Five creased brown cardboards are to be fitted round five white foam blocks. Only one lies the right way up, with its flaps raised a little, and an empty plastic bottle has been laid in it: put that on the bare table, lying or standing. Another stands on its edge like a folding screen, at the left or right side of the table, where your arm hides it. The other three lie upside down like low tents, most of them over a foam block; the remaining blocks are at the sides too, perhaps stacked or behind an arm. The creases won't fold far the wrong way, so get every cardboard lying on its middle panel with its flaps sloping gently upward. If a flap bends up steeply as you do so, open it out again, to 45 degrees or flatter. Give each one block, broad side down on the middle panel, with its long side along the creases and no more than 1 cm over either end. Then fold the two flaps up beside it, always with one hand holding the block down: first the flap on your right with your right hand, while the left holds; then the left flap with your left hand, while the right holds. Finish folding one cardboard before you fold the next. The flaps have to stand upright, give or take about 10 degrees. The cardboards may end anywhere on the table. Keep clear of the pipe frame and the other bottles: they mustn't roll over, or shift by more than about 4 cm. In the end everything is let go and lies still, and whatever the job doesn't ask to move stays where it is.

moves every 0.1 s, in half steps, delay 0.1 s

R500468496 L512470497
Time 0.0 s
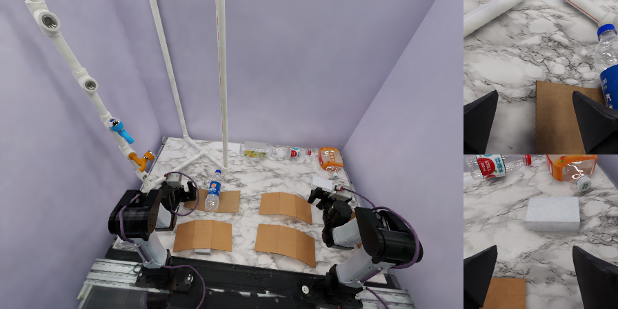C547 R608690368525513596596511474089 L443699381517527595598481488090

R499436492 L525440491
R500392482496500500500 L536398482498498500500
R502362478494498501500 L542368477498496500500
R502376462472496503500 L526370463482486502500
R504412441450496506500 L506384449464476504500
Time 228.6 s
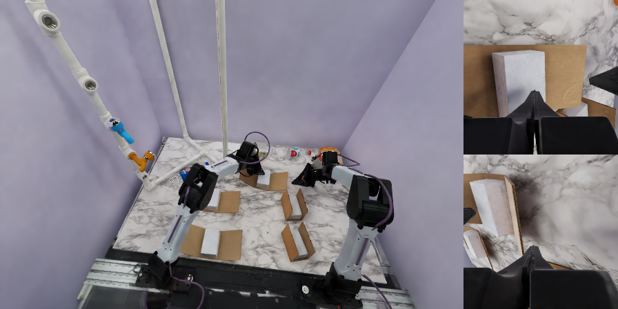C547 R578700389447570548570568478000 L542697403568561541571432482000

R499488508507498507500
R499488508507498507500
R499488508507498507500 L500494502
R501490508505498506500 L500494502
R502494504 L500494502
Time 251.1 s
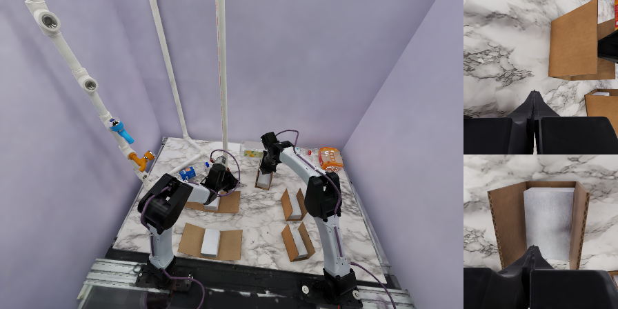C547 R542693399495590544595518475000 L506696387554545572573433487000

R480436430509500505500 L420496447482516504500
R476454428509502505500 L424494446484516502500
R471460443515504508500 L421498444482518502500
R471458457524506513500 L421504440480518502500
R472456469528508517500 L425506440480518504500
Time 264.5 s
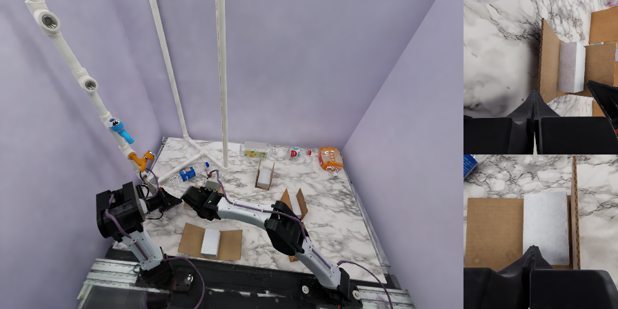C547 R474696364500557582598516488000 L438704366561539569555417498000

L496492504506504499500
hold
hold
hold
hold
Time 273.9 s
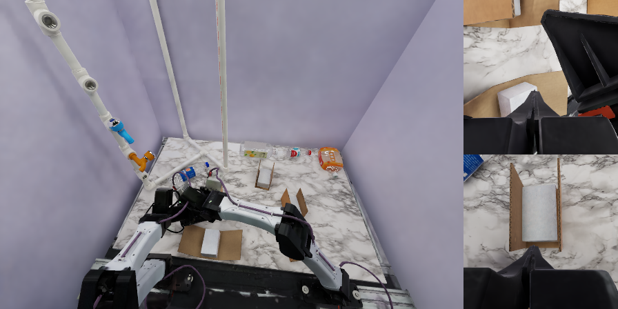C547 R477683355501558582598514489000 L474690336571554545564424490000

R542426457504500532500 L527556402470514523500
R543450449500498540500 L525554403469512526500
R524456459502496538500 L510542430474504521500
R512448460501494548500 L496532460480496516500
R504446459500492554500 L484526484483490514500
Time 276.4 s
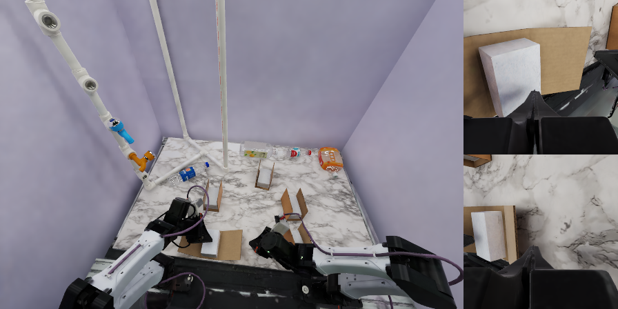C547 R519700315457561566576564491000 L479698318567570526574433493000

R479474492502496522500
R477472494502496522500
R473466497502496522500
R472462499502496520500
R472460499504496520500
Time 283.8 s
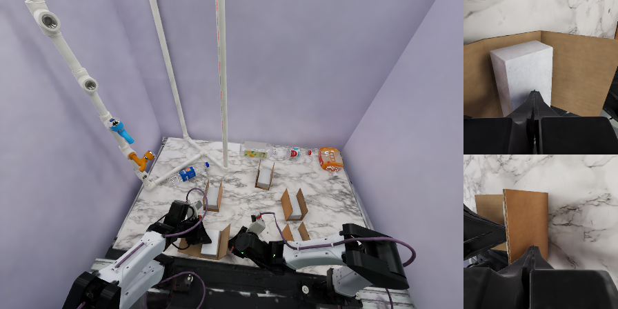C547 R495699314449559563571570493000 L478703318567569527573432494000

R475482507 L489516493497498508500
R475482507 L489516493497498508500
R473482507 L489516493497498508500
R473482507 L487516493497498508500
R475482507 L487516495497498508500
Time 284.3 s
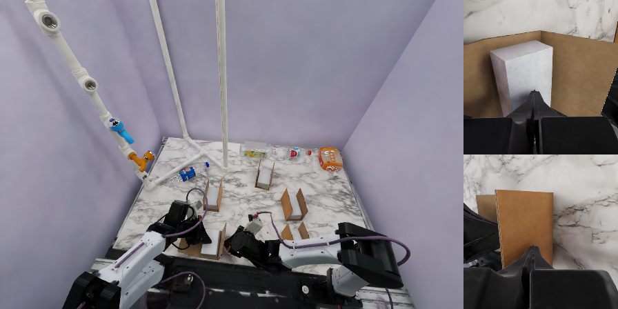C547 R493699315450559563572569493000 L478703318567569527573432494000

R479482506 L487516495497498508500
R483482506 L489516493497498508500
R483482506 L489516493497498508500
R485482506 L489516493497498508500
R485482506 L487516493497498508500
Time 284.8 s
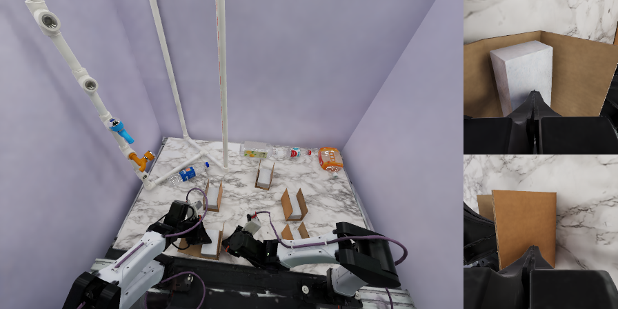C547 R491698315450559563572569492000 L478703318567569527573432494000

R487484506 L487516493497498508500
R492490503 L489516493497498508500
L489516493497498508500
L489516493497498508500
L487516495497498508500
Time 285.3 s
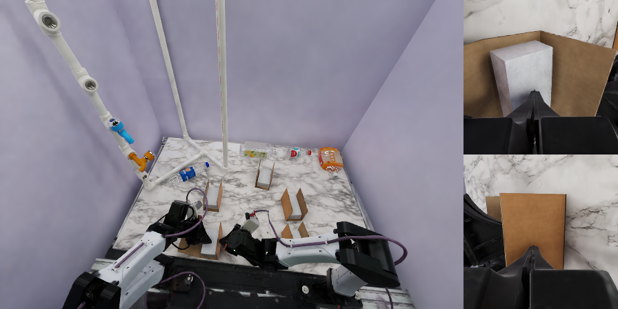C547 R489696316449558564571570493000 L478703318567569527573432494000

R512490499 L499494506506500501500
R524478497498500496500 L510474517515502492500
R530456497493496489500 L515454523529502487500
R530430497486494483500 L517438528536502484500
R512412501480492480500 L513430529540502481500
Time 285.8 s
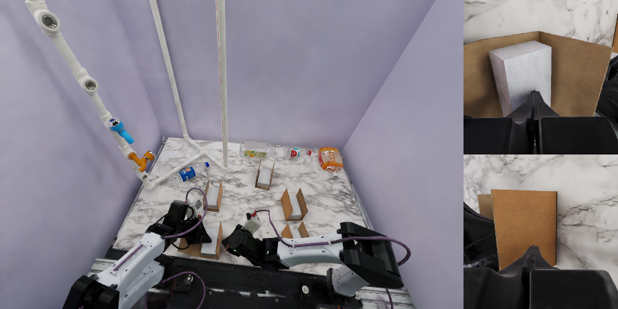C547 R492695315452562562574567492000 L478701319567568530573432491000

R502418500475488473500 L511428525536504482500
R490452499472486465500 L485444512520504482500
R484486498469484459500 L462456498506506481500
R475526495469484457500 L440462485494508481500
R475546495471484459500 L438460471490516479500
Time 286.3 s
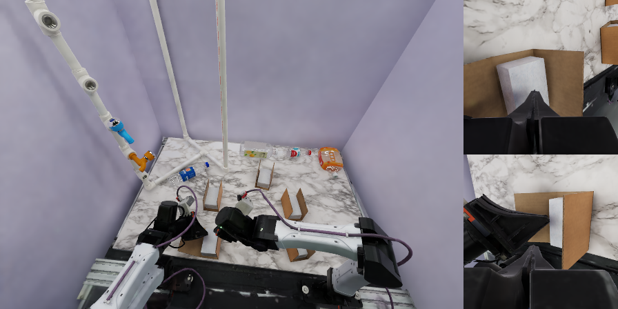C547 R483676318455570555579560488000 L472696324567559545571431485000

R489542491478486468500 L462452470494524479500
R483536492481488476500 L464450468497526474500
R475534495484490480500 L460450468501526474500
R473528497486492485500 L462450480505520475500
R479540496484490482500 L456452483506518477500
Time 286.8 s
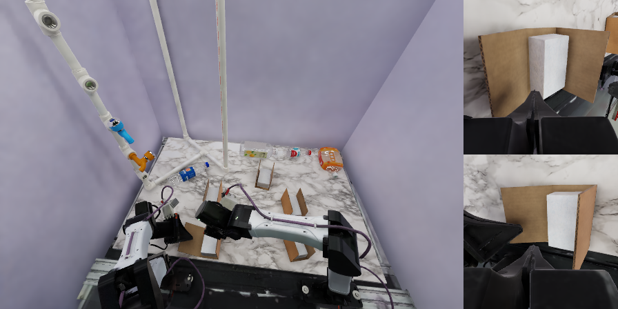C547 R476682319464582546588546487000 L458696319570562535567426496000

R495548491479490478500 L456454483508516479500
R497540492482490480500 L455454491508510483500
R509546491479490478500 L455468495507508487500
R523546491477488476500 L463478494505510491500
R525544493477490476500 L466482498503506492500
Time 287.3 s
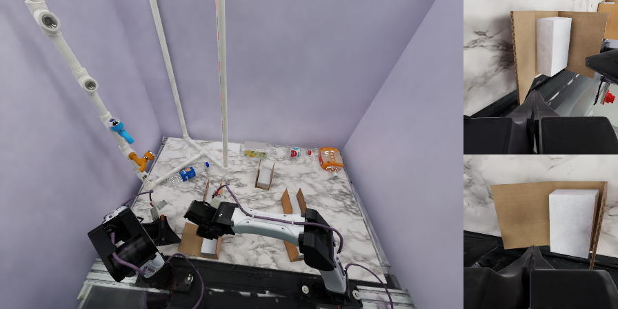C547 R471689318472588538592536487000 L448695316578556529560420495000

R526540495479490478500 L466484504501502492500
R523530491482492484500 L477480507501500494500
R523526489484492486500 L483482508501500494500
R519520492485492488500 L489484507499498492500
R517520494485492488500 L489486507499498492500
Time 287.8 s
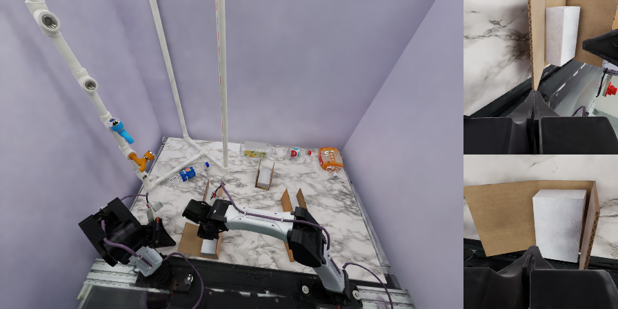C547 R473694318480593531596525487000 L444697314579556525559420493000

R518522496485492488500 L487488510499496492500
R521524494485494488500 L485490510499496494500
R519522494487494487500 L483490512499496494500
R517516494487494491500 L486486516502496496500
R513510494489496493500 L486484520504494498500
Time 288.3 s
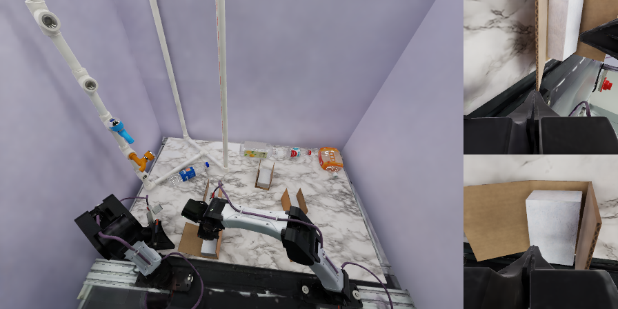C547 R474698318484595527597520488000 L443698312581554522556418495000

R515506494491496495500 L488482521506494497500
R514504496492498497500 L488482521506492497500
R514506496492498497500 L488482521506492497500
R512506497492498497500 L492482519504492496500
R512506497494498497500 L502482514501494494500
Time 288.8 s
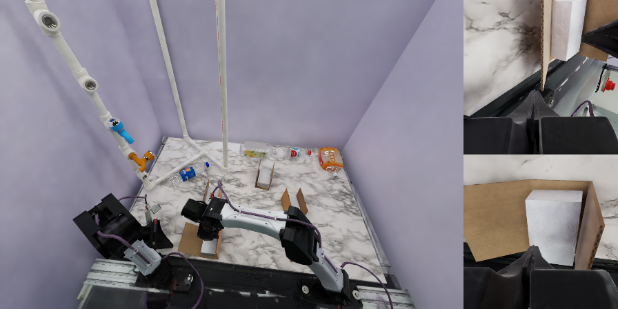C547 R474698318484595525598519489000 L441698313580556523558419493000

R510504497496498496500 L507484507499496492500
R506504495 L509486505499496492500
R504504496 L506492501499498494500
L504496502
hold
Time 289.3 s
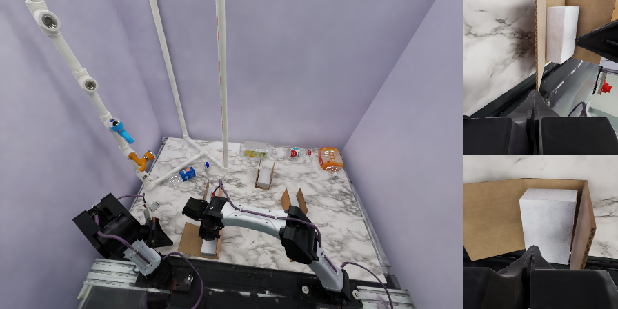C547 R476698317485596523598518489000 L441696314581553525556417494000

hold
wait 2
R502508502 L502508500
R504514504 L504514500
R506522503 L506524501
R509528505 L508532501
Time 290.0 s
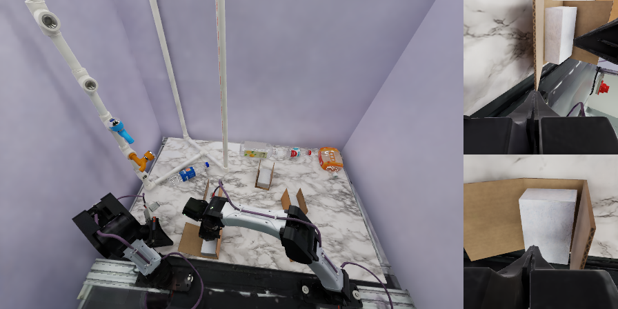C547 R476699317486596523598517489000 L441696314582552525555417495000

R507534507 L512540501
R505534509500500500500 L516542498
R501526510 L512534499
R501522508500500500500 L510532501
R505528506500502498500 L508528501
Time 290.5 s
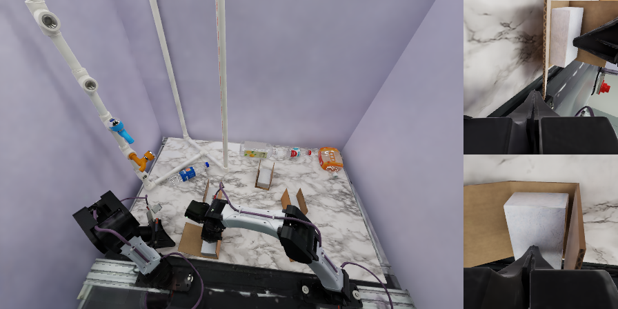C547 R478703317487597521598515490000 L442701315582552525555416494000

R509532505500502496500 L512526499
R512536503499502494500 L512526497
R512536503499502492500 L510522497
R512534503499502494500 L512524497
R512534503499502494500 L512526497
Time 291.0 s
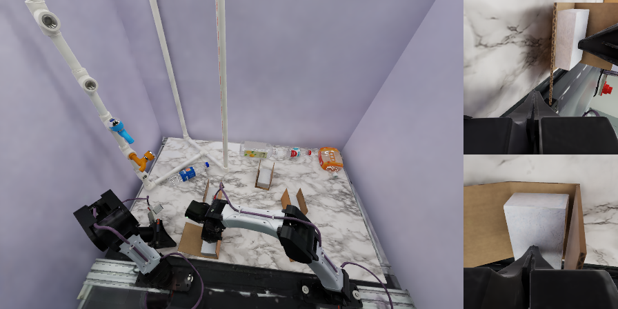C547 R478703317487597521598515490000 L443703315581552525555417494000

R512534503499502494500 L514524496
R512534503499502494500 L510518497
R512534503499502494500 L508514497
R512534503499502494500 L508512495
R512534503499502492500 L509510495
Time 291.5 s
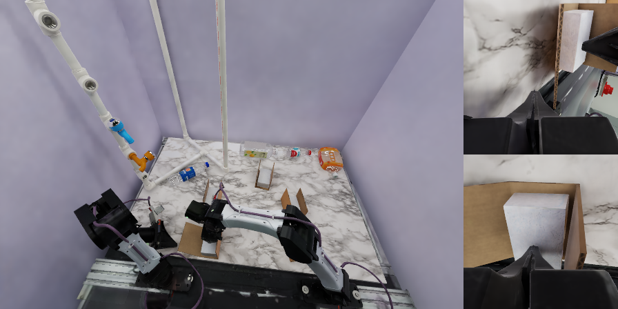C547 R478704317487597521598515490000 L443705315581552525555417494000

R512534503499502492500 L509510495
R512534503499502494500 L508508495
R512534503499502494500 L502506498
R512534503499502494500
R512534503499502492500
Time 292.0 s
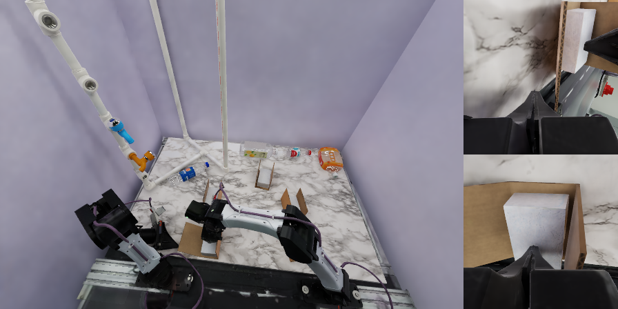C547 R478704317487597521598515490000 L444706315581553525556417494000

R512534503499502492500
R512534503499502494500
R512534503499502494500
R512534503499502494500 L504498500
R512534503499502492500 L508498499
R512534503499502494500 L516498498
R512534503499502494500 L522500500
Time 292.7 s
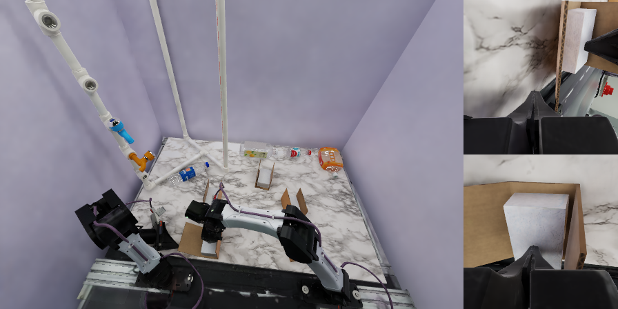C547 R478704317487597521598515490000 L445706314581552525555417495000

R512534503499502494500 L530494501
R512534503499502492500 L534488502
R512534503499502492500 L541474504
R512534503499502494500 L545462503
R512534503499502494500 L551454504
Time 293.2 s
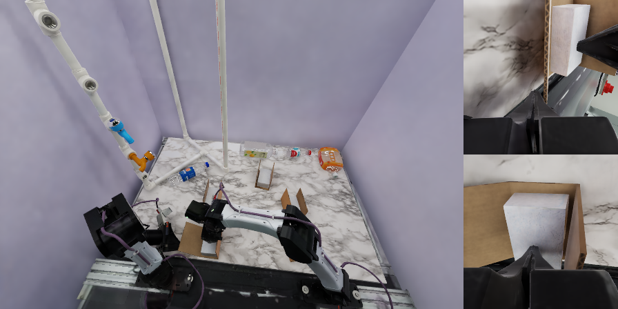C547 R478704317487597521598515490000 L452705313581553523556418493000

R512534503499502492500 L559450502498494496500
R512534503499502492500 L558456498493492493500
R512534503499502494500 L550466496489490491500
R512534503499502492500 L538476498489490489500
R512534503499502492500 L530482501491490491500
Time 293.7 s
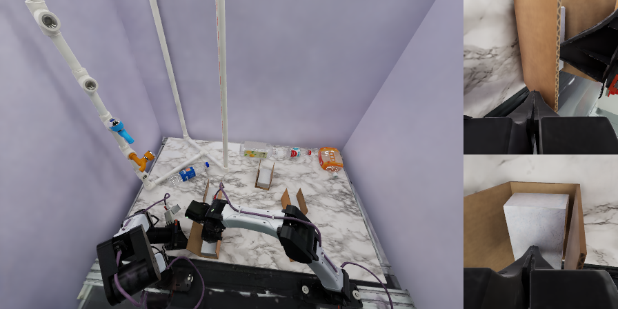C547 R478704317487597521598515490000 L461699312580555524559419490000

R512534503499502492500 L521486506495492494500
R512534503499502494500 L519490508500494496500
R512534503499502494500 L517492510
R512534503499502492500 L517494508
R512534503499502492500 L513496509
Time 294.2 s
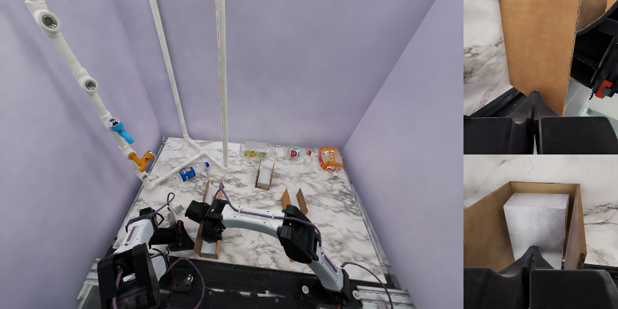C547 R478704317487597521598515490000 L465697311580555523557418495000

R512534503499502494500 L511496511
R512534503499502494500 L507496511
R512534503499502492500 L505496511
R512534503499502492500 L501496512
R512534503499502494500 L501498512
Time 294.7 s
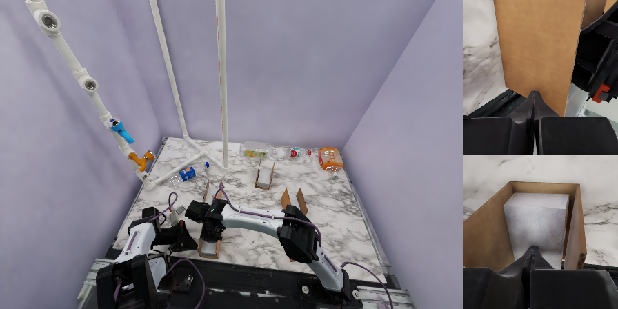C547 R478704317487597521598515490000 L467697311580555524557418497000

R512534503499502492500 L501498510506500499500
R512534503499502492500 L501498510506500499500
R512534503499502494500 L501498508506500499500
R512534503499502494500 L499498506
R512534503499502492500
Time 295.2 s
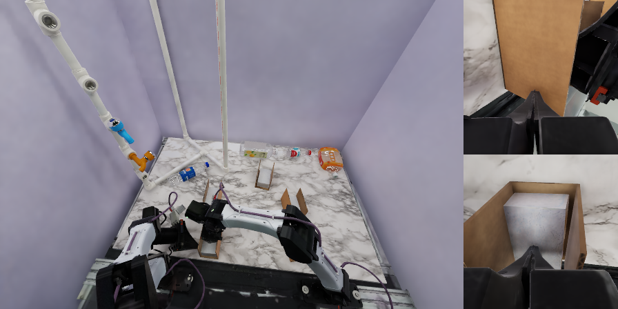C547 R478704317487597521598515490000 L467697312581554525556417496000

R512534503499502492500
R512534503499502492500
R503504508500502500500 L484492502
R495476511503502506500 L470486503
R487456513505502511500 L462478506
R491420511505500511500 L453456509504504504500
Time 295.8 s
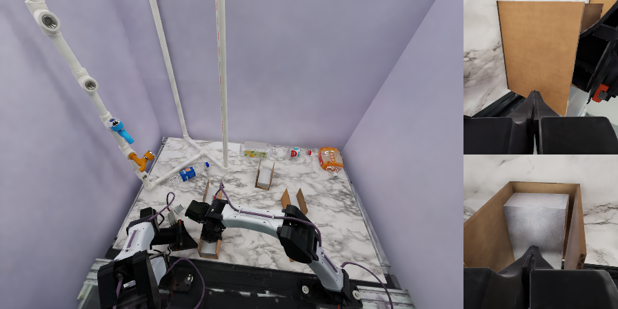C547 R478703317487597521598515489000 L465696313580553527556417497000

R497386510505500511500 L449438510509508507500
R499358494506500513500 L459424515518508516514
R505344475505500511500 L477422515523510524508
R521346455507500511500 L500426518527508529529
R532352446507502509500 L509426525530504535519
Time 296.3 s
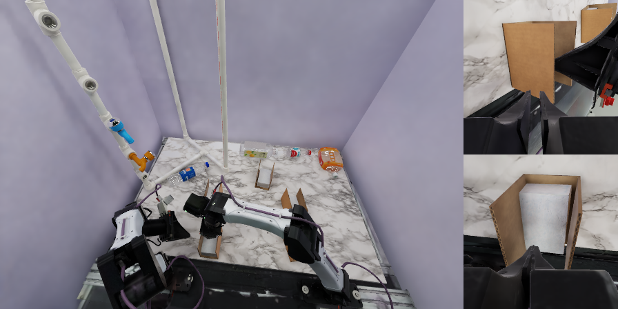C547 R477691317485596522598518490000 L458685319578553534560421487012

R555374454511502511500 L510434531526498531538
R574392476515502510500 L502442540523492530523
R582414499519504510500 L493452547519486528517
R584430513521504512514 L490456551519484528500
R583442523525504511509 L488452556525484529500
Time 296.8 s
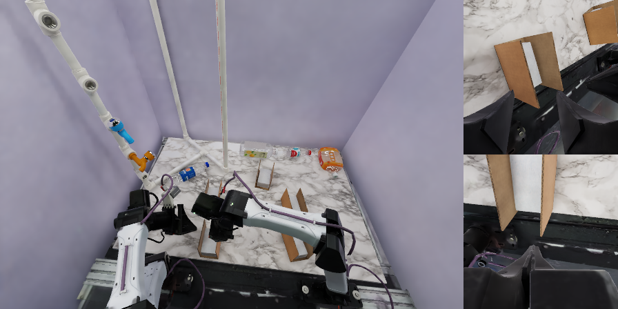C547 R488674309482595524598521493000 L463674322571557541569435469051

R586448531526502513508 L488448558530484531500
R556452532524502513500 L486456552525484525500
R554452532526500517511 L483458550525484523500
R558458530526500517512 L481460550525482521500
R578468530528500515509 L483454550529484523500
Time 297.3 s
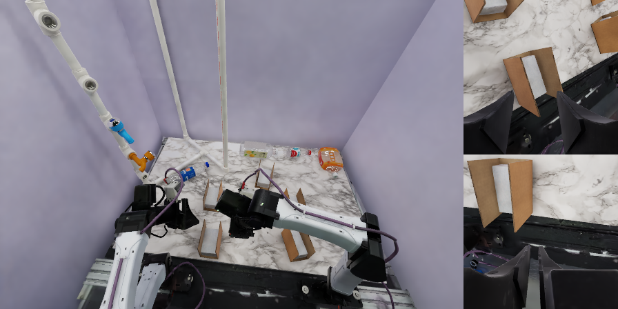C547 R503669310479592532597524494015 L464669326565559548576446464051

R558462530524500515500 L485456546526486519500
R554460532528500517513 L481462542522486516500
R556466532528500515513 L480470536517486512500
R578478530528500513509 L481474532515488510500
R560474530525500511500 L483474530513490509500
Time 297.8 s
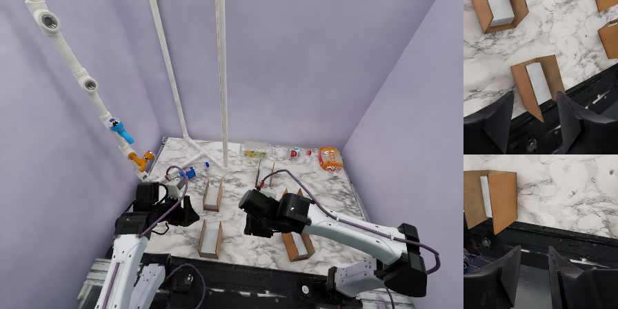C547 R517667313475588540596528497032 L464667329560560553580453462051

R558470530528500515512 L485474528513490509500
R558476532528498513513 L487476524513492507500
R576486532528498513510 L490486517509494505500
R559480528525498511500 L495496509
R553476524526496513509
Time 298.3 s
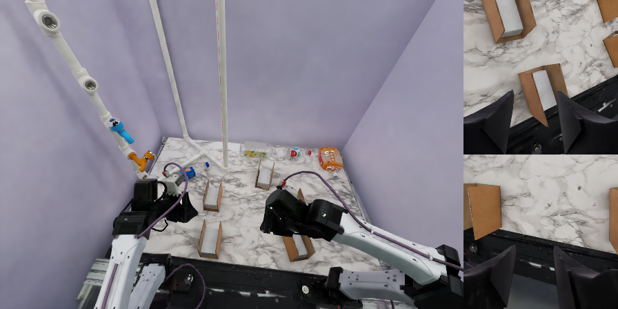C547 R533666316473583549595531499044 L462663332556558559583458463051

R553480522526494513509
R569490524525494511507
R553486522521496512500
R548480519524492513500
R549484521523488511500
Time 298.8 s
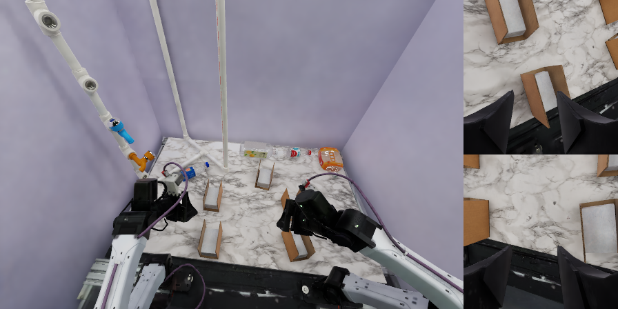C547 R548664319471576558594535502053 L462663333555559559583459463051

R565492521525488511500
R573486522527488511500
R565482519531484511500
R544482517527480507500
R534484514525478505500
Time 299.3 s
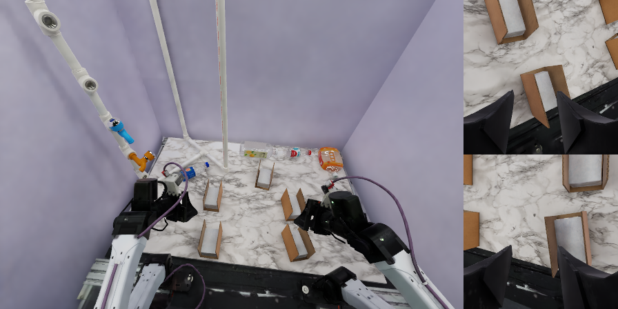C547 R565665322471569566592538501053 L462663333555559559583459463051

R524480515525476505500
R522484514523478506500
R519484512521480504500
R501484508519480504500
R497488506515480504500
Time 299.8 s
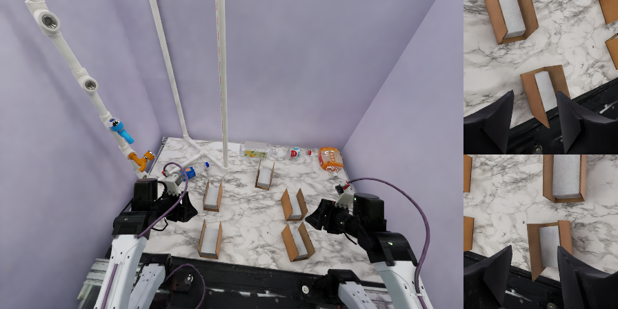C547 R574664324468564570592539506053 L462663333555559559583459463051

R496490504513484505500
R503494506511486505500
R507498505508490503500
R504502504506490503500
R504504504506490503500
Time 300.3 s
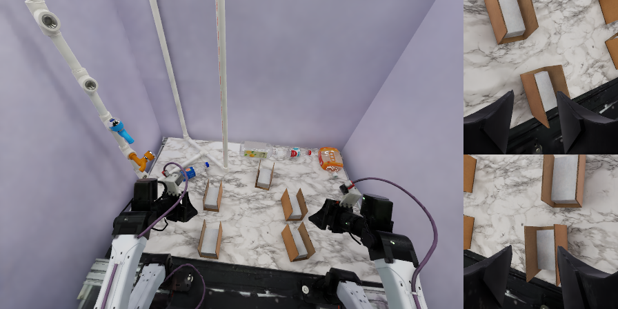C547 R576663324465561571591540511053 L462663333555559559583459463051

R502504504504490504500
R496502504504490504500
R490498503504490504500
R488496503506492503500
R490494503506494503500
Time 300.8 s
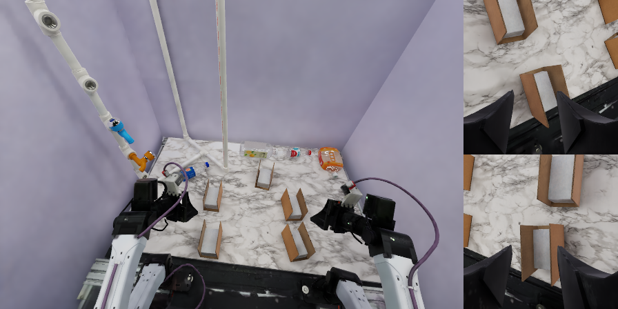C547 R578664325464561570591540512053 L462663333556558559583458463051

R490494503506494503500
R492494503506494503500
R494494505506496501500
R498494504506498499500
R503496506
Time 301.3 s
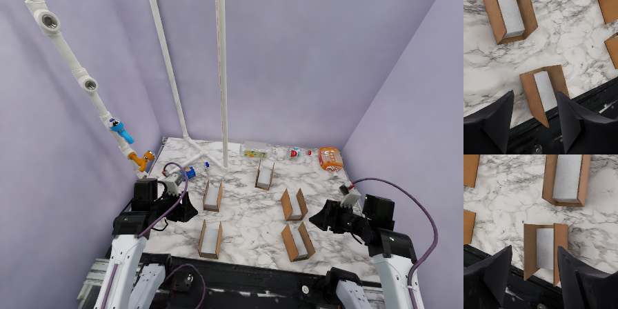C547 R577664324460560570590542515053 L462663333556558559583458463051

R503496506
R502498504
hold
hold
hold
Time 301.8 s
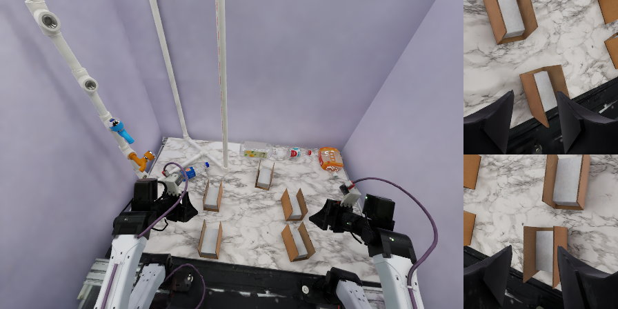C547 R577664325460559571590541516053 L462663333556558559583458463051

hold
hold
hold
hold
hold
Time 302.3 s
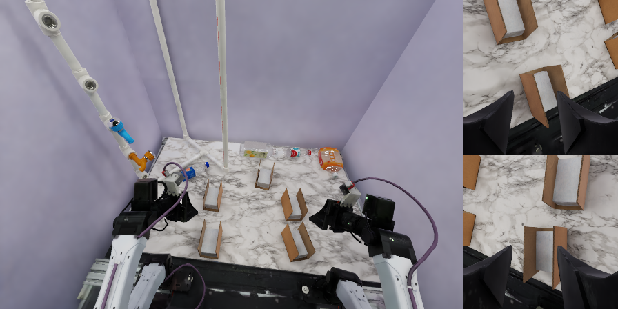C547 R577664325460559571590541516053 L462663333556558559583458463051

hold
hold
hold
hold
hold
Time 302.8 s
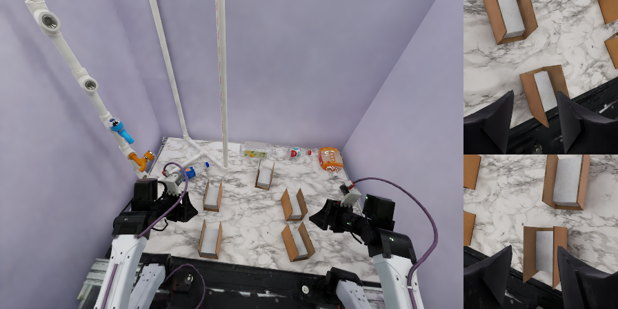C547 R577664325460559571590541516053 L462663333556558559583458463051

hold
hold
hold
hold
hold
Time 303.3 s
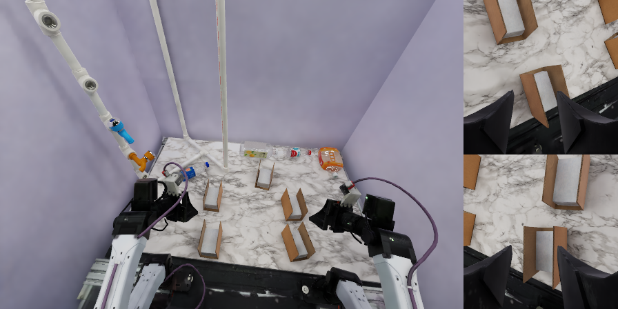C547 R577664325460559571590541516053 L462663333556558559583458463051

done
